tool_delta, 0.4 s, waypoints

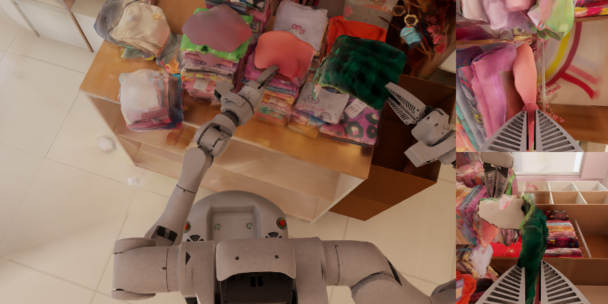R 433 925 512, -60 3 80, -2 -100 3, 18. L 147 1078 666, 57 23 79, 14 -97 18, 9. Camera 1365, 0 94 34, 100 0 0

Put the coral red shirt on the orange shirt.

R500500500500502500482 L501514499512499500534
